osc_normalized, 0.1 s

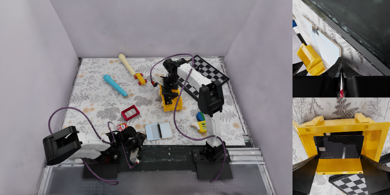R 377 -103 87, -4 25 -97, 100 6 -3, 85. L 111 63 11, 11 -73 -67, -9 66 -74, 0. Camera -195 54 953, 53 0 -85, -1 -100 -1

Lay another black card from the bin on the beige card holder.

[-0.087, -0.019, 0.036, 0.010, -0.007, 0.018, -0.72, 0.000, 0.000, 0.000, 0.000, 0.000, 0.000, 1.00]
